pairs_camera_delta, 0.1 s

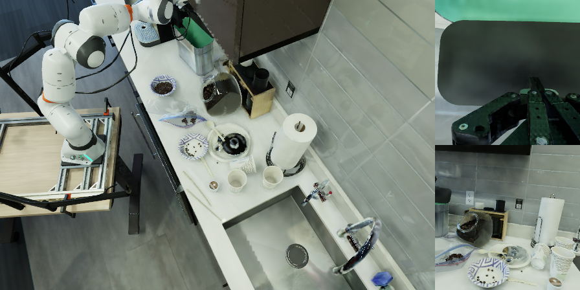R -86 -681 1473, 56 -4 83, -60 -70 37, 0. Camera 1307, 0 -46 -89

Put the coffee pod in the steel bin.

position x=-1 y=+2 z=+2 rotation rx=-0.5 ry=-1.8 rz=-0.1 grip=-1
